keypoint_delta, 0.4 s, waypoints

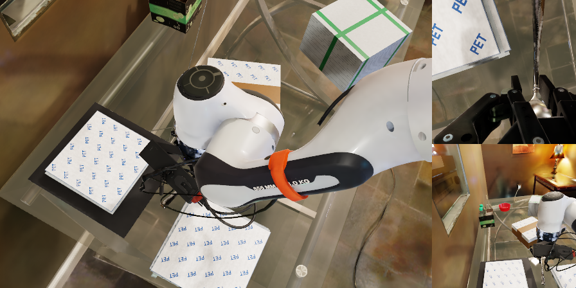R 8 784 315, 1 100 -2, -71 2 70, 27. Camera 801, 5 89 45, 100 -6 0

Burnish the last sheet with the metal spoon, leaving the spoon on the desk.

R496503503501502500496500507
